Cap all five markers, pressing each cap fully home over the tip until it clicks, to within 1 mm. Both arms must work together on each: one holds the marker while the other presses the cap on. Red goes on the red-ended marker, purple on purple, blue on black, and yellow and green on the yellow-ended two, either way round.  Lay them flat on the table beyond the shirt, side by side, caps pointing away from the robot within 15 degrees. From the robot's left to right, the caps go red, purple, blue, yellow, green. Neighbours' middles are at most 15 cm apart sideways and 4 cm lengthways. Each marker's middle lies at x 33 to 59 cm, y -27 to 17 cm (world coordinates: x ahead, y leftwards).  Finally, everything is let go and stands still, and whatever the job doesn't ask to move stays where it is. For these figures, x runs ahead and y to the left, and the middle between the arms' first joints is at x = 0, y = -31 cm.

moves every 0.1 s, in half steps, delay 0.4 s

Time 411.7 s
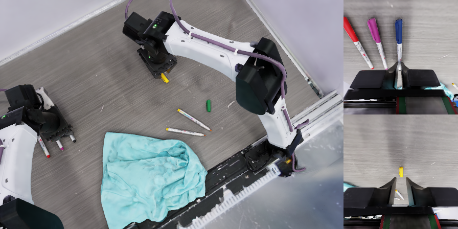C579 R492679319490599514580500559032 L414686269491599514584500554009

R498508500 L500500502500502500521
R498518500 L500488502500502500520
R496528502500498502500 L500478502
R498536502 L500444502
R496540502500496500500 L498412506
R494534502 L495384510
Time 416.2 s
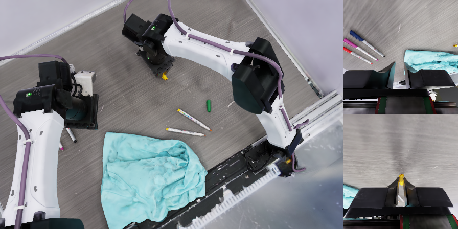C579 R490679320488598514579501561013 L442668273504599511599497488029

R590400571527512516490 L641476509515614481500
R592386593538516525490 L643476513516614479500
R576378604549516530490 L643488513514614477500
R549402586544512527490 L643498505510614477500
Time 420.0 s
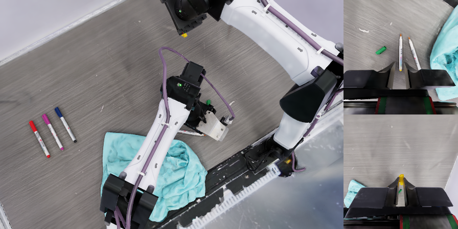C579 R506643338474587542584500554013 L519679280542589484446510416029

R502504500 L498502498
R502504498 L498502498
R500504498 L498502498
L498502498
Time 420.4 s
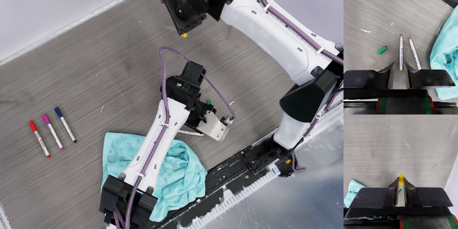C579 R506643338474587541584500554013 L519678280542589484446511416029

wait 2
L498506498
L498510498
L500522496
L502534496
L504544494
L508548497
L508540501
L508532505
L505520508
L502518506
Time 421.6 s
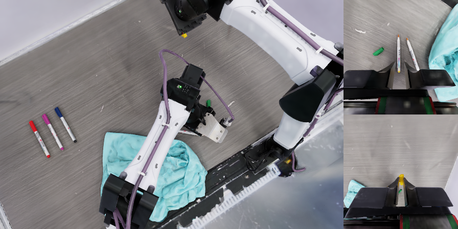C579 R506643338474587541584500554013 L519681278541589482446509416029

L500516504
L500516502
L500514502
L500514502
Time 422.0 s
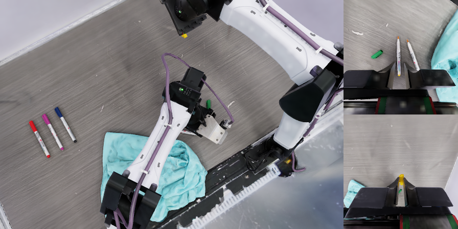C579 R506643338474587541584500554013 L520684278542589483445510417029

L498514500
L498512498
L498508498
hold
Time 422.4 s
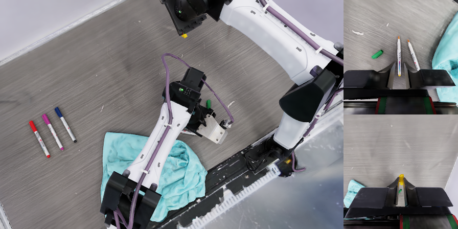C579 R506643338474587541584500554013 L520684279542589484445511417029

hold
hold
hold
L500512500500498500490
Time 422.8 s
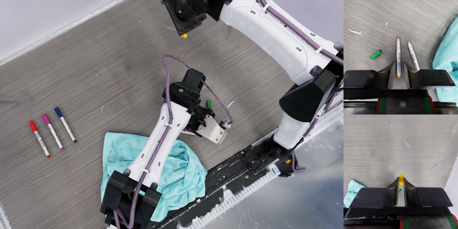C579 R506643338474587541584500554013 L520686279542589484446510416029

L500524500500498500490
L500524500500500500482
L502520500500500500485
L502490502500500500487
L502458502500502500491
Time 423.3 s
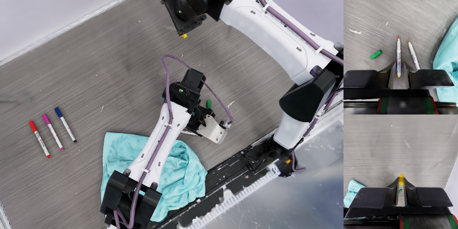C579 R506643338474587541584500554013 L520686279542589484447510416024

R498494496500500506490 L500418502500500500495
R495490490503500514490 L500380502502498500495
R488474479510496531490 L488388499504488500495
R480444470520496551490 L475410492506476502491
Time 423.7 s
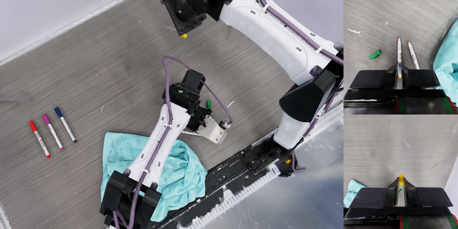C579 R506643338474587541584500554013 L520686279542589485447510416009

R467400460532492576490 L459436495512456499491
R451368462542490595490 L453450510522438494491
R441364463546484605490 L449456534535424483491
R435368463544480605490 L450454558544414476491
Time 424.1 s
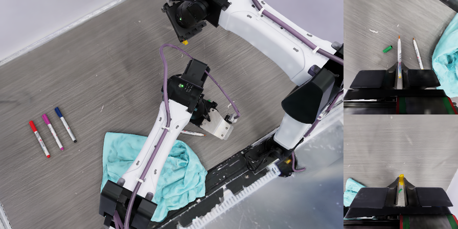C579 R508650335474589537584502555013 L521672282544589490449516415009

R431370463544474605490 L450450578549406466491
R431362459546470603490 L451446588553402458491
R434354453548466603490 L453442590554404448491
R440344449552462600490 L453438588556406441491
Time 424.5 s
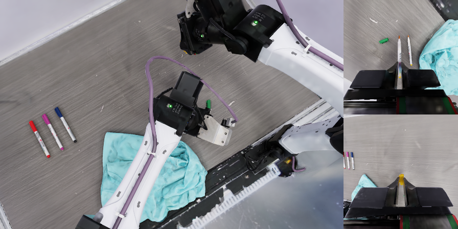C579 R507641325445570545577522560013 L514666276544590505471520406009

R445342444552460594490 L451428590557410431491
R453346441553460586490 L451420590558412425491
R458368445546466571490 L449414588560418417491
R460390449539472559490 L446406584563422411491
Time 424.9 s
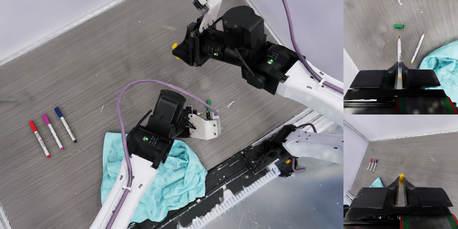C579 R502635319419537545558539572013 L506664279546579540516537409009

R457428461529482542490 L446402580565428405491
R454466472518488529490 L442394577568434400491
R462480479512494519490 L445388570569444402491
R471480486509498517490 L447394564569454406491
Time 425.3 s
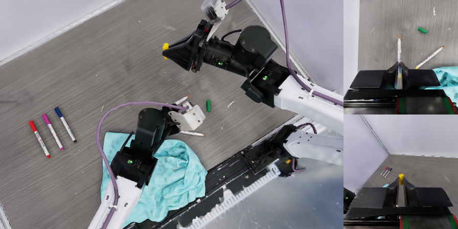C579 R495624313406501535533540586013 L498662285542556571560541432009

R485470493509500515490 L458416549556466425491
R494466498509502515490 L465434537546476442491
R498468498507502513490 L474440524535484461491
R500468498505502512490 L477448518526490476491
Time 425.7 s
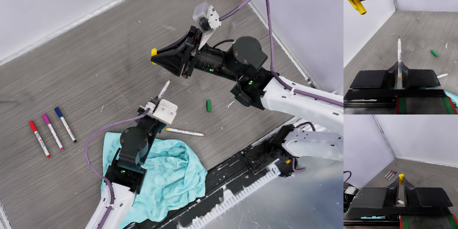C579 R489624309404491528523537590013 L491655292533522592590522463009

R500472498505502510490 L479468514517492487491
R500474498503502510490 L479486512511492493491
R498476498503502510490 L481492510510492495491
R498480498503502508490 L481494510508492497491
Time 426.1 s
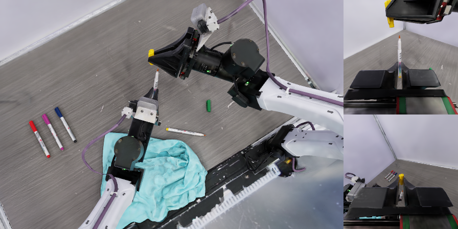C579 R488623308404488527521535591013 L489648296526499596596503474009

R500486498 L483498509506494498491
R500494500 L489498507
L494498502
hold
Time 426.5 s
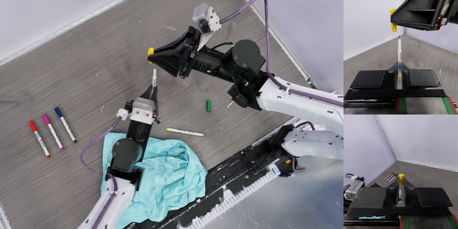C579 R487621308405485527521535591013 L488646297525494597597500475009

hold
hold
L502504500
L502504500
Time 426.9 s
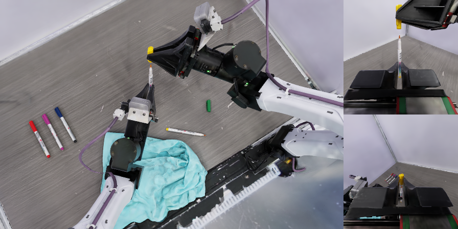C579 R487620308406483528521535591013 L486646298522491597597500478009

L502504500
L502504500
L502504500
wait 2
R500502498
R500504494
R499510492
R499514492
R504518494
R504514498
R504512500
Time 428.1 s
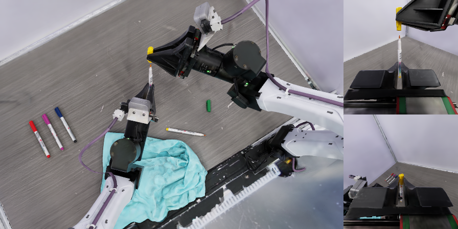C579 R487620308405483528521535591013 L486645298522491597597500478009

R502514498
R502514498
R500516498
R498516500 L500496500
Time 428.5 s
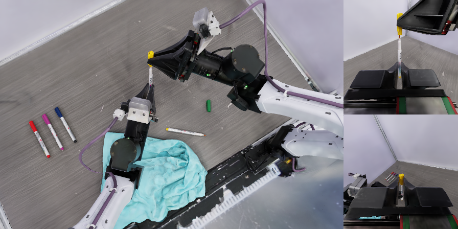C579 R487622307405484528521535591013 L486646298522492597597500478009

R498516500 L500496500
R496516502 L500496500
R496516502 L500496500
R496516502 L500496500
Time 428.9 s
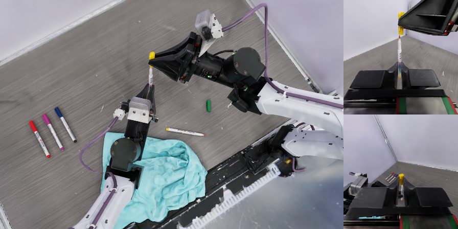C579 R488623306406483528520535592013 L486646298522492597597500478009

R498516502 L500496500
R498514500 L500496500
R500512498 L500494500
R500510496 L500494500
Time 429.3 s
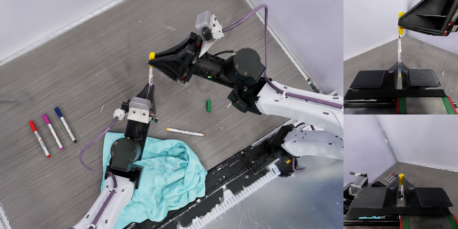C579 R488623306406482528520535592013 L486646298522492597597500478009

R500508496 L500494500
R500508496 L500494500
R500506498 L498494500
R500506496 L498494500
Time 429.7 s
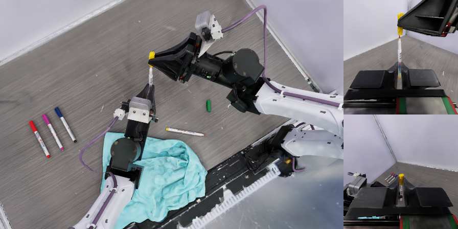C579 R488623307406482529521535591013 L486646298522493597597500478009

R498506498 L498494500
R498504498 L500494500
L498494500
R502492504
R502490506
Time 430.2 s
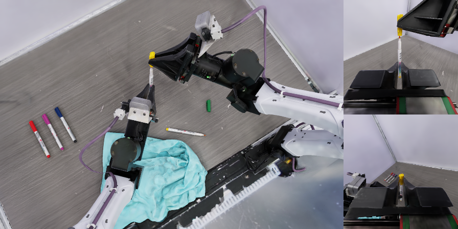C579 R488624307406483529522535591013 L486646298523492597597500477009

R502490506
R500494504
R500500500
R498512496
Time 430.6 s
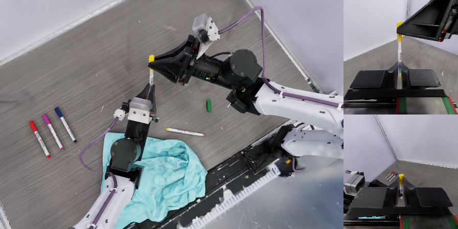C579 R487626306405485528521536591013 L486646298523491597597500477009

R497524490
R495526488
R497518490
R497542486495498492490 L500458502514500497491
R496570480488494481490 L500416504528500494491
R500604472482490469490 L498374500543500491491
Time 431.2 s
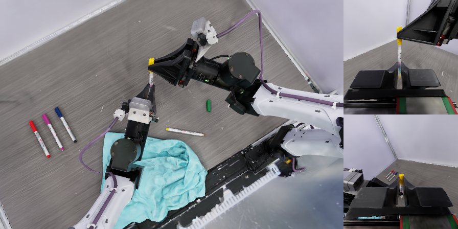C579 R487629305405485527520536591013 L486646298523491597597500477009

R501636464473488458490 L498334498557500486491
R506664453466484449490 L495300492569500483491
R512690443461482439490 L495266486581498480491
R512688445461482441490 L495266486579500480491
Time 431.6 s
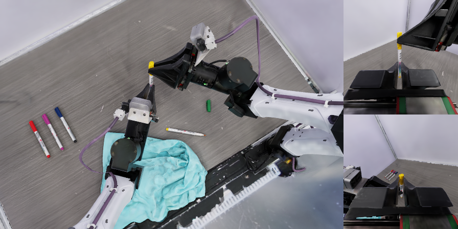C579 R487631304405485528521536591013 L486646298523492597597500477009

R512684445461482441490 L493268487579498480491
R505638461470486456490 L496322494561498485491
R498592476482492469490 L498374502543500489491
R499556486488496481490 L498422502527500492491
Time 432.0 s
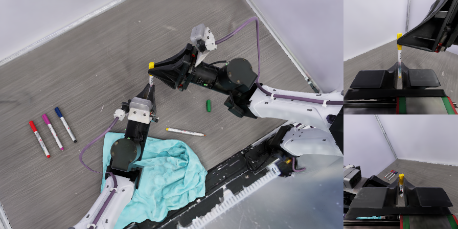C579 R487631304405484527521536591013 L486646298523492597597500477009

R498516496498500494490 L498468502510500497491
R498498500500500498490 L500484502506500498491
R498484504502502502490 L498500500500500500491
R498486504
R498486504
R498486504
R498486504
R498486504
R498486502
R498486502
R500486502
R500488502
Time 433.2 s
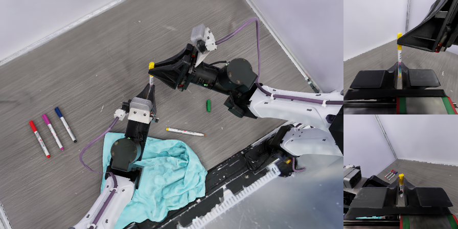C579 R487631304405484528521536591013 L486646298523492597597500477009

R500488502
R500488502
R500488500
R502488502
